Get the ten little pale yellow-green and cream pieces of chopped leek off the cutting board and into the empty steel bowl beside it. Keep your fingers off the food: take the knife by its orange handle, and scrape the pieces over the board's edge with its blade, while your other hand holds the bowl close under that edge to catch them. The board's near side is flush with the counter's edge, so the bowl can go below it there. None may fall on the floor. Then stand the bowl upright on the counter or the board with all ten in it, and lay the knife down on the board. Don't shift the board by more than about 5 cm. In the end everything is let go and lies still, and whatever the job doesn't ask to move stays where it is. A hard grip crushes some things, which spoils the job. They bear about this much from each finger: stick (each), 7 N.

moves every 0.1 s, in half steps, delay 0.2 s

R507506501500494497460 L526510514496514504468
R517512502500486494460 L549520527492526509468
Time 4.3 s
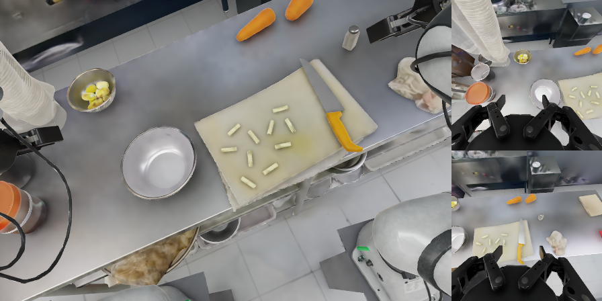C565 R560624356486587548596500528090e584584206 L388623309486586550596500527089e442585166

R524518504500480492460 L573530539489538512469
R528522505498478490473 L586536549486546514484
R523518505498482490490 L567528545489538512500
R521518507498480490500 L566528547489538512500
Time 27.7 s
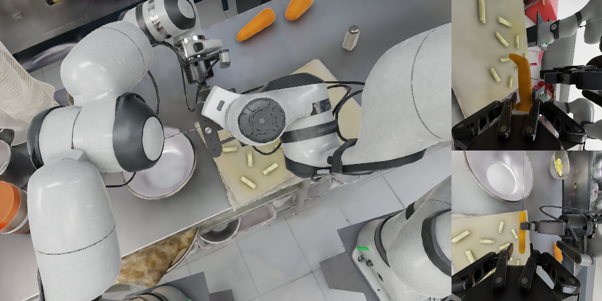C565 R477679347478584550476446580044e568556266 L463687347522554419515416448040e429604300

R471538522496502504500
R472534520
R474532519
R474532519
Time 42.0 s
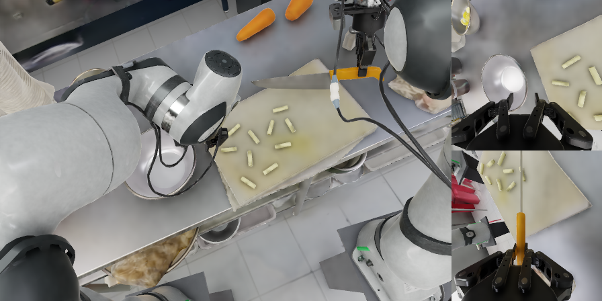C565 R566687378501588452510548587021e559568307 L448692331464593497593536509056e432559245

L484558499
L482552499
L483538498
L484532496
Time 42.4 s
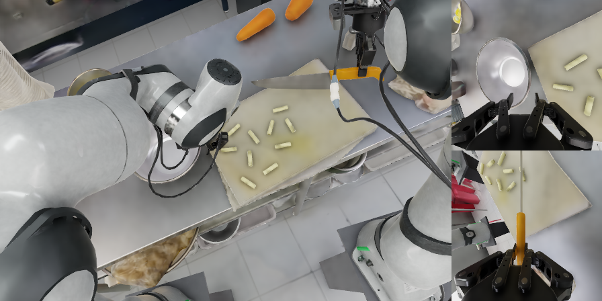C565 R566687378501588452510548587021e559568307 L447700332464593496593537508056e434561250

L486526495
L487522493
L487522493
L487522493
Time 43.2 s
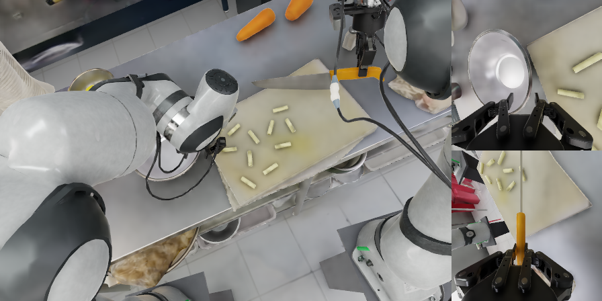C565 R566687378502588452510548587021e559568307 L444707332463593496593537508056e435562255

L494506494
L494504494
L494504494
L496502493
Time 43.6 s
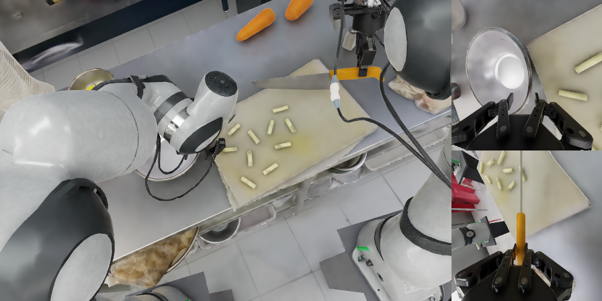C565 R566687378502588452510548587021e559568307 L444708332463593496593537508056e435563256

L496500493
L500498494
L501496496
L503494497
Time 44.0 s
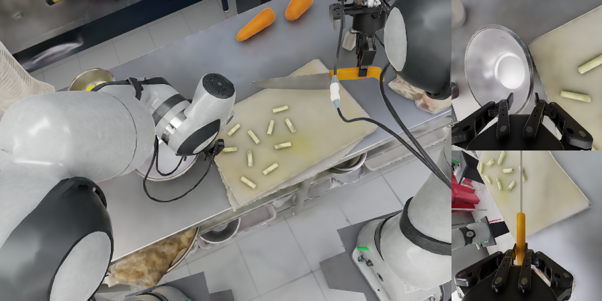C565 R566687378502588452510548587021e559568307 L443709332464593496593536509056e435563256

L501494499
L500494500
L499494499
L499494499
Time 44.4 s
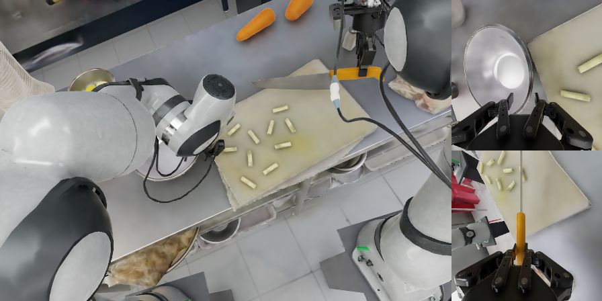C565 R566687378502588452510548587021e559568307 L443710331464593496593536509056e435563256

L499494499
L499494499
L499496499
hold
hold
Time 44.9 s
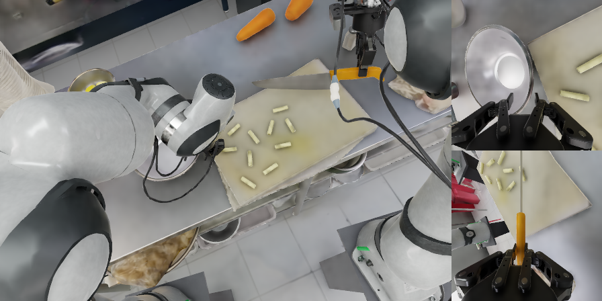C565 R566687378502588452510548587021e559568307 L443709331464593497593536509056e435563256

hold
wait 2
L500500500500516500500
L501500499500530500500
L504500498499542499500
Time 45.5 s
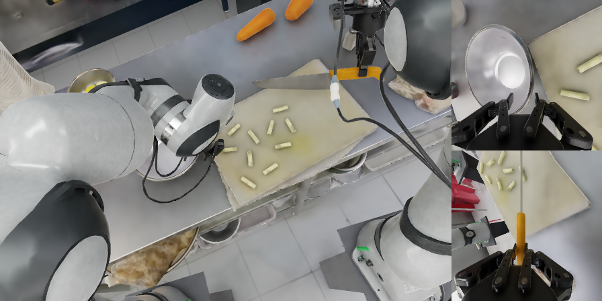C565 R566687378502588452510548587021e559568307 L443709331464593497593536509056e434562255

L506500497499548499500
L506498497499550499500
L506498500500552497500
L506498500498552496500
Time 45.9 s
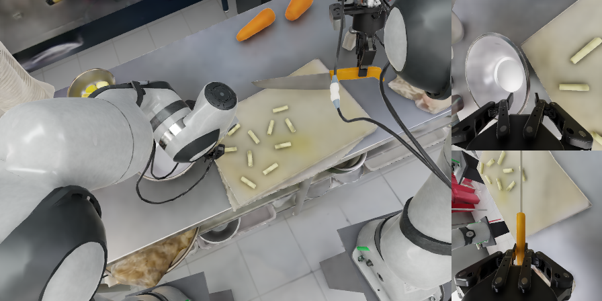C565 R566687378502588452510548587021e559568307 L443709331463593504592537491056e434562254

L504498498498552496500
L501496499498536496500
L501496499500522497500
L501496501499510499500
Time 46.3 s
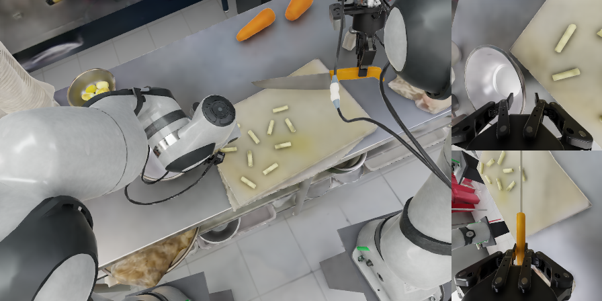C565 R566687378502588452510548587021e559568307 L444709331465593512588537469056e433561252

L502496504499506499500
L503498506
L502498504
L503498506
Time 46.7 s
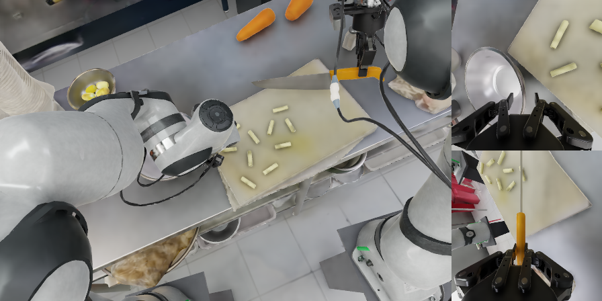C565 R566687378502588452510548587021e559568307 L444709331466593514586537464056e432560250

L502498504
hold
hold
hold
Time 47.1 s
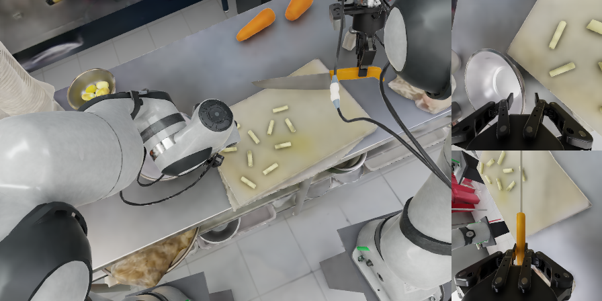C565 R566687378502588452510548587021e559568307 L444709331467593514585536462056e432560250

hold
hold
hold
L504502498
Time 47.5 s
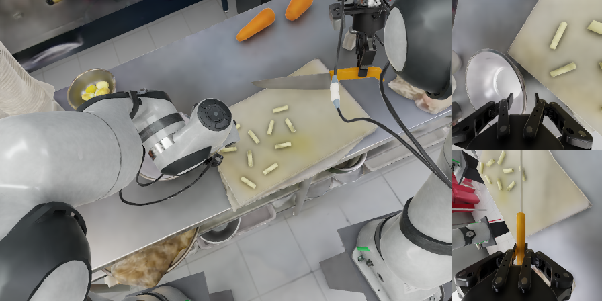C565 R566687378502588452510548587021e559568307 L444708331467593514585536462056e432560250

L504502498500500500460
L503502500500500500460
L503502500500500500460
L503502500500500500460
L503502500500500500475
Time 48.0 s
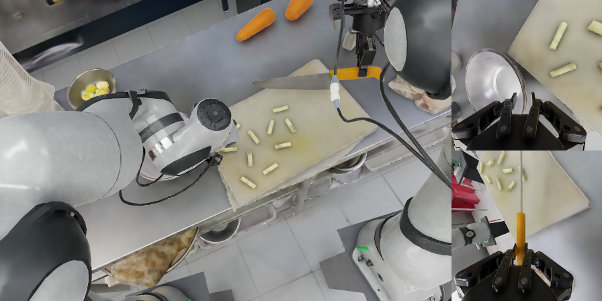C565 R566687378502588452510548587021e559568307 L444708331467593514585536462033e432560250

L503502500500500500484
L501502499500500500490
L501502499500500500490
L501502499500500500490
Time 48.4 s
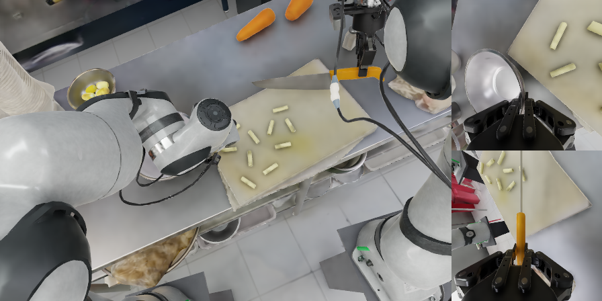C565 R566687378502588452510548587021e559568307 L444708331467593514585536462010e432560250

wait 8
L500472500502500504490
L500442500503500508490
L499434499503498508490
L501408496506500511490
L504390490507504513490
L503388486507506515490
L516406463506510511490
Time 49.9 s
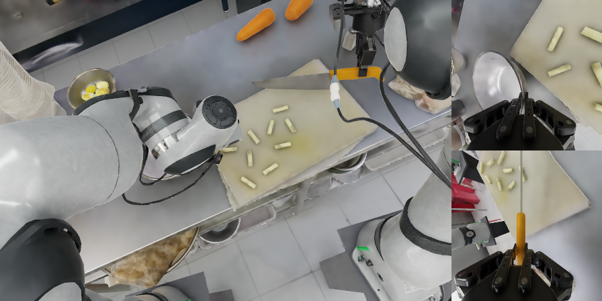C565 R566687378502588452510548587021e559568307 L446703331465592515585538463010e432559246

L528428441506514508490
L538450423503518506490
L524464434503514506490
L524470432503514506490
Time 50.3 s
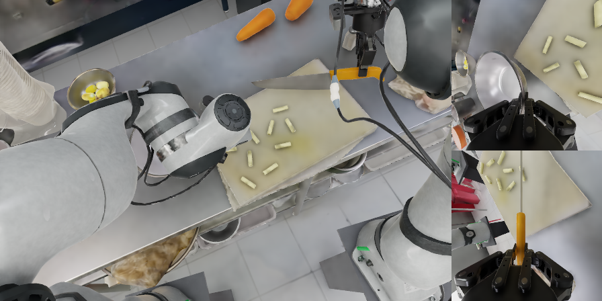C565 R566687378502588452510548587021e559568307 L451693327462591519581542460010e430557236

L525472433503516506490
L534472427503516506490
L526472441503514506490
L528470439504514504490
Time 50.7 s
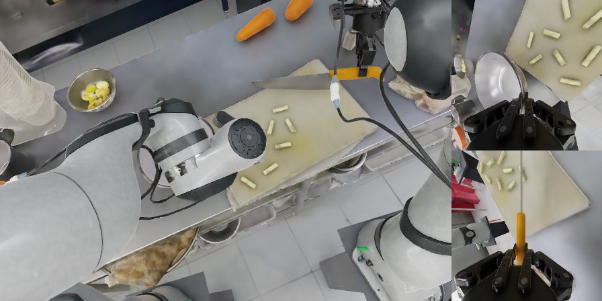C565 R566687378502588452510548587021e559568307 L458693317464591522577542453010e428556228

L530470437504516504490
L534470430506516503490
L524470443506514503490
L526470441507514504490
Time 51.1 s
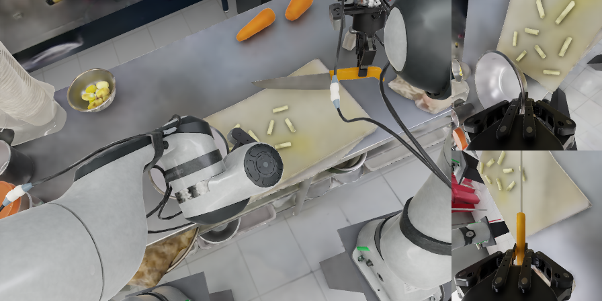C565 R566687378502588452510548587021e559568307 L464693308465591524574542447010e427556224

L528470441507516504490
L537470433507516504490
L527472446507514504490
L529472444507514504490
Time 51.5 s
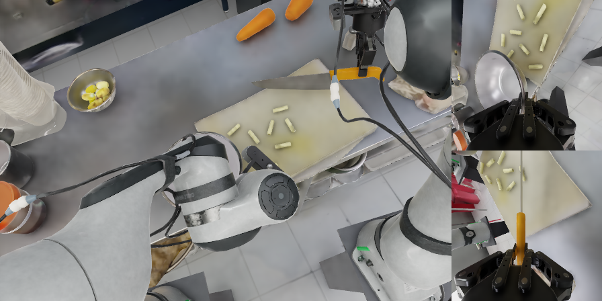C565 R566687378502588452510548587021e559568307 L472692297468591527568542440010e425556218

L530472446507514504490
L535472437507514501490
L527474451507512501490
L530472448509512503490
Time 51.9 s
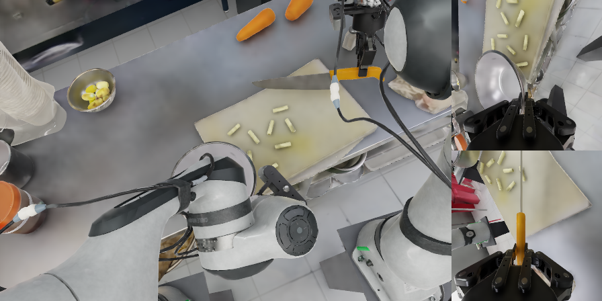C565 R566687378502588452510548587021e559568307 L479692287470591529562542434010e423557215

L531474447509512503490
L538474437509514503490
L531474450509512503490
L536472451510512501490
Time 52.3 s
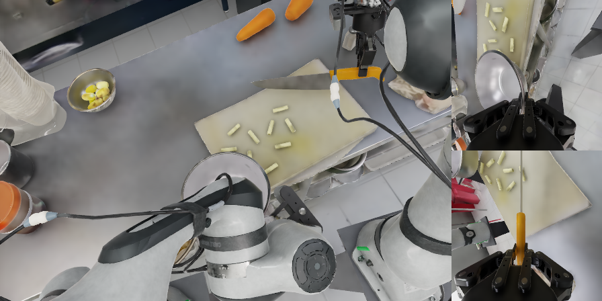C565 R566687378502588452510548587021e559568307 L486692277472591531557542429010e422557213

L540470450508512500490
L550470442508514500490
L540470455507510501490
L543472452507512501490
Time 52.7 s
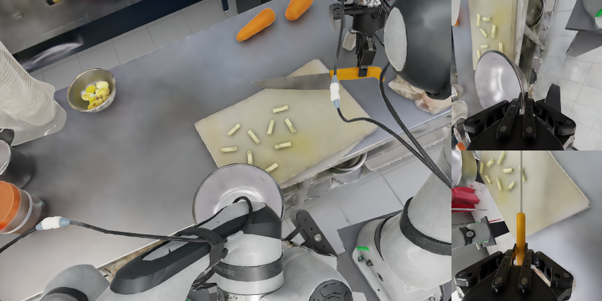C565 R566687378502588452510548587021e559568307 L492693268475591534550542424010e421557211

L547476448507512501490
L554480438506514503490
L544484448506510503490
L544504448504510504490
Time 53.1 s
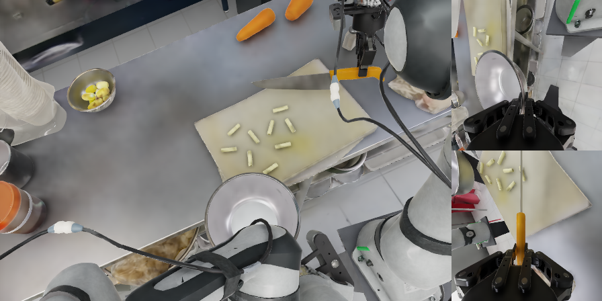C565 R566687378502588452510548587021e559568307 L499691259480591537544542421010e421558210

L544526448502510504490
L548544444502512504490
L543538458502510504490
L536554477503510503490
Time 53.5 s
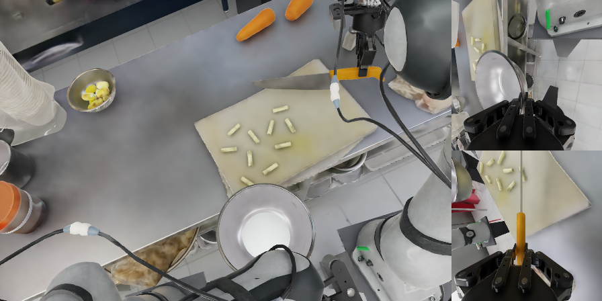C565 R566687378502588452510548587021e559568307 L504692250482590540538543419010e423558210

L528568494504508501490
L523584502504506501490
L520572505
L517580505500504503490
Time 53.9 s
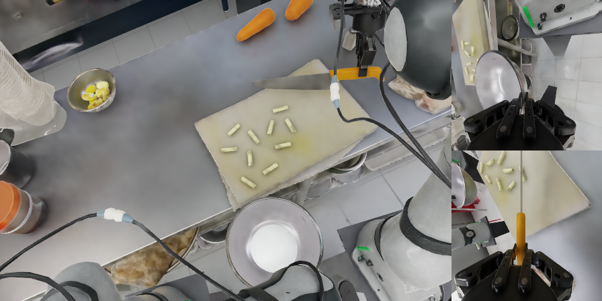C565 R566687378502588452510548587021e559568307 L507699244484590540534543417010e430557214

L519582507
L519590510501504499490
L519574507
L519582507500502500490
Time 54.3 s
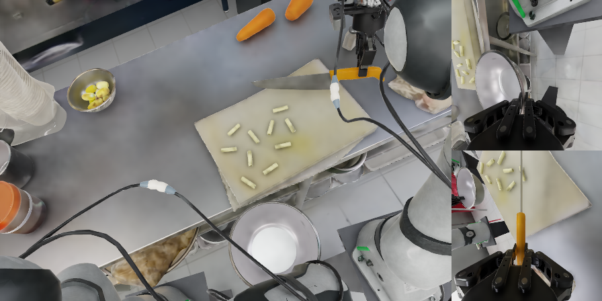C565 R566687378502588452510548587021e559568307 L507712244484589542531545416010e444559225

L519586510500504500490
L519594512
L517578508
R500506500 L517584502501504499490
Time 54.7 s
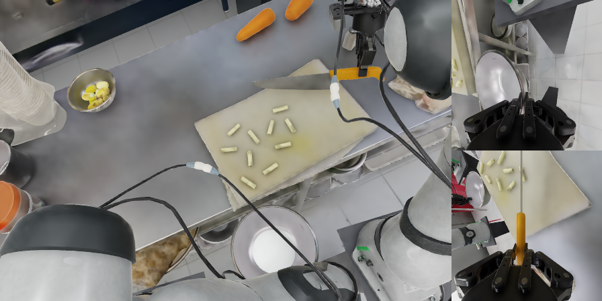C565 R566687378502588452510548587021e559568307 L506723244484590542529544415010e457564236

R500512500 L518588504503506497490
R500516500 L520584505504508496490
R501526501 L514590511504508496490
R501534501 L512594517503510497490
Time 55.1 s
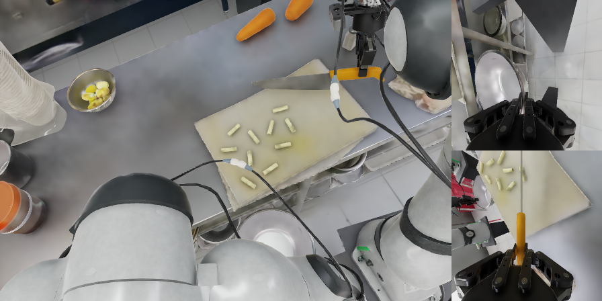C565 R566688378502588452510548587021e559568307 L505735244484590541528544414010e468572244

R501538501 L507574548504510496490
R500540503 L503552572503510497490e525538535
R500532503 L504528571501508496490
R499528504 L506508578503506494490
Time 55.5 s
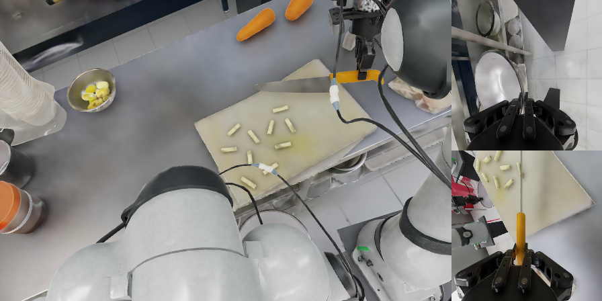C565 R567690378503588452510547588021e558568307 L504746245486590542524544414010e477580249

R496524504 L507496576503508494490
R496520504 L506492572503510494490
R496518504 L507492559501508496490
R496516504 L505490555501508496490
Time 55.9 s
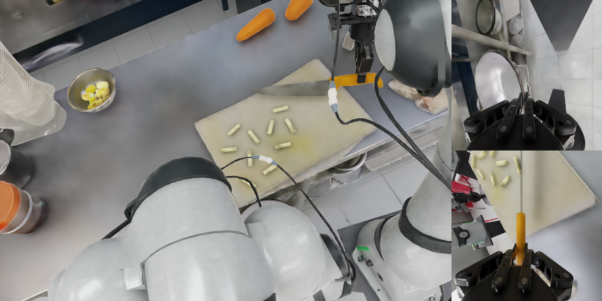C565 R567694378504588452510547587021e557570309 L503751256486589542522545413010e478583253

R496516504 L507488551501508496490
R494516503500502506490 L508486547503508494490
R494516503500502506490 L508486544503508494490
R494516503500502506490 L508486541503508494490
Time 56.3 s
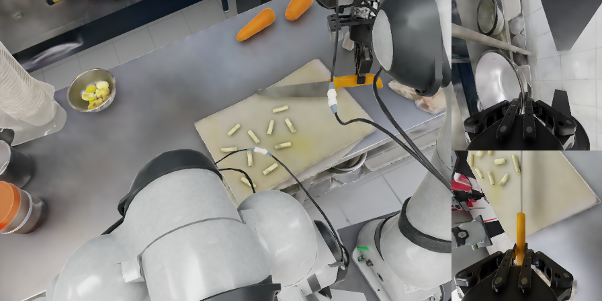C565 R567695378505588452511547588021e557570310 L501751262487590542522544413010e477583255

R494514503500502506490 L508484538501508496490
R494514503500502506490 L508484538501508496490
R494514503500502506490 L508484538501508496490
R494514503500502506490 L509484537503506494490
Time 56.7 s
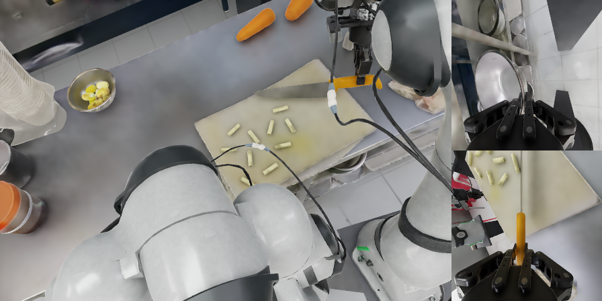C565 R567696378505588452510547588021e557570310 L501751264487590542521544413010e476583257

R494512503500502506490 L509482531504506496490
R494510503500502506490 L510482524504506496490
R494510503499502507490 L510482521504506496490
R496508504499502507490 L512482520504506496490
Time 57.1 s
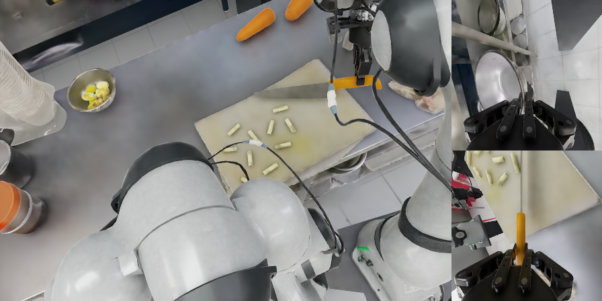C565 R567697378505588453510547588021e557570310 L500752267487590542521544413010e475583258

R497508503500502506490 L512482520504506496490
R499506504 L510482518504506496490
R502504504 L507484515
R500500503 L503488508
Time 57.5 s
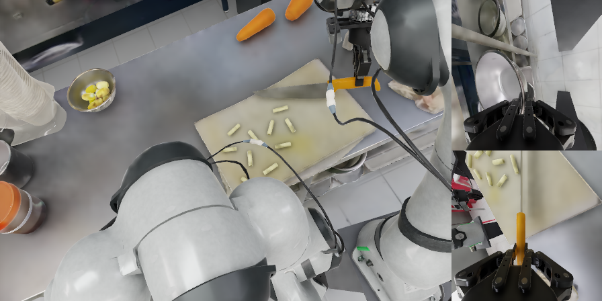C565 R566698378503588453511547588021e557571310 L501751268489590543519544412010e475583258

L497492500
R497498503 L494498494
R497498503 L491500495
R499498501 L493500496
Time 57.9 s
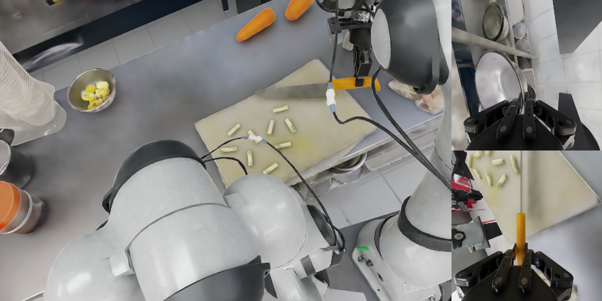C565 R567698378502588453510547588021e557571311 L503749270491589544519545413010e474581258

R500498503 L497500500
hold
hold
hold
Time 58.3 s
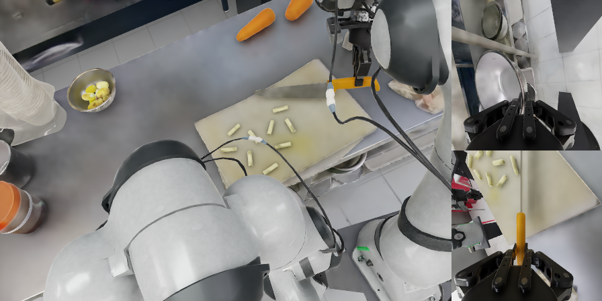C565 R566698378502588453510547588021e557571311 L502749269490589544518545412010e473581258

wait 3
R501504499498498496490 L507486504499506499490
R501508499498496493490 L514472508499512499490
R503512497497494489490 L520458514499520499490
R503516497497492486490 L523448514497524500490
R504512490498494487490 L514458508497518500490
